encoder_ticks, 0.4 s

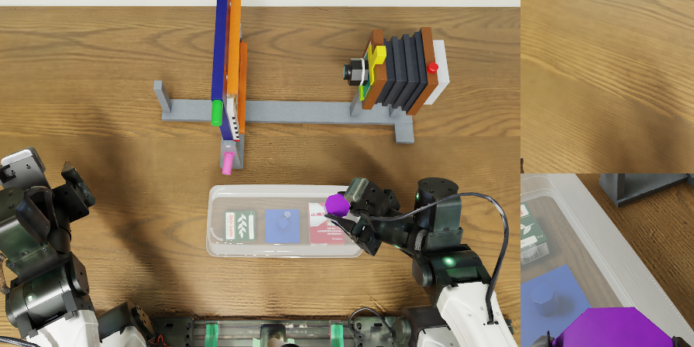R joints 6 49 20 -15 -43 -38, 222 -115 131, 46 73 -51, 86 -52 3, 43. L joints 27 38 37 -28 3 2, 244 370 226, 79 37 -50, 42 -91 -1, 70. Camera 22 31 890, 33 -1 -94, 0 -100 1
2112,2602,2278,1875,1557,1620,43,2356,2479,2464,1732,2079,2066,70

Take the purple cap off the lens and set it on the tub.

2105,2603,2243,1902,1538,1621,32,2356,2479,2464,1732,2079,2066,70
